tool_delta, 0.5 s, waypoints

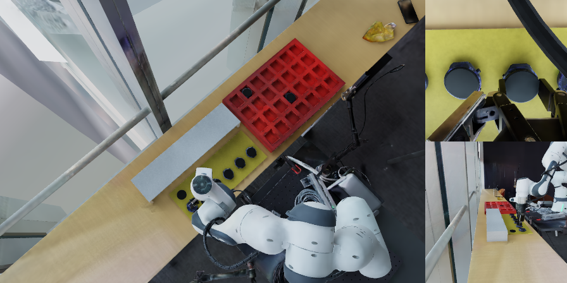R -27 1427 161, 1 100 0, -74 1 -67, 43. Camera 1466, 1 96 28, 100 -1 0

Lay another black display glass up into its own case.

R498500506500500500460
